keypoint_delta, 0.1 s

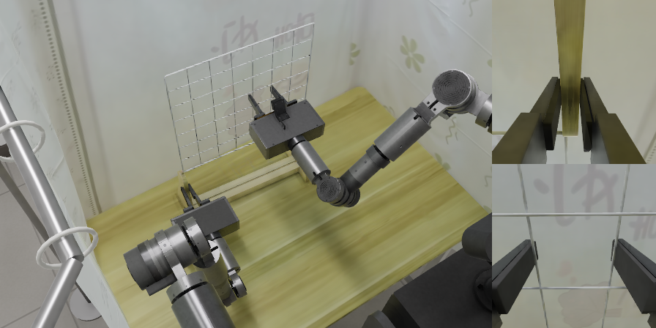R 36 978 864, -46 1 89, 89 -1 46, 52. L -159 1211 741, -46 3 89, -89 0 -46, 12. Camera 1364, 0 83 56, 100 0 0

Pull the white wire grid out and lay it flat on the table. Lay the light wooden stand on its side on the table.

R501470501514498508483499492 L500489500511500505490500494
